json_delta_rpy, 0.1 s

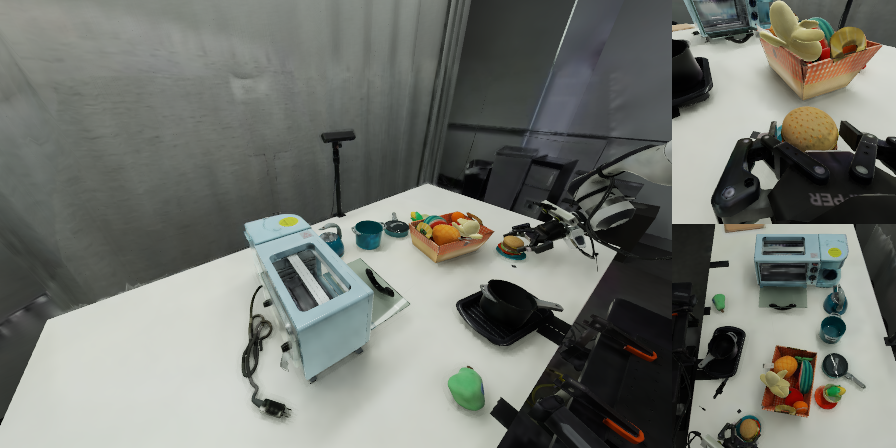R 481 -412 43, 58 69 -44, 76 -65 -1, 89. Camera 284 561 587, 70 -50 -51, -59 -81 -2

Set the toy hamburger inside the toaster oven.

{"arm": {"rotation": {"roll": -0.1, "pitch": -0.1, "yaw": 0.1}, "grip": 0.55}}
